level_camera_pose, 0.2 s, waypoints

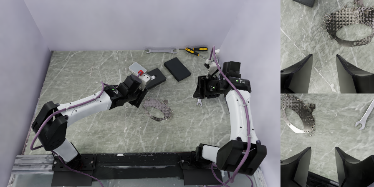R 297 747 452, -34 78 52, 93 22 28, 43. L 4 815 465, 43 71 56, 79 0 -61, 42. Camera 957, 2 86 52, 100 -2 0
R574687363466578552593522528043 L501704366543571556579500439042

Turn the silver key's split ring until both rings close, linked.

done
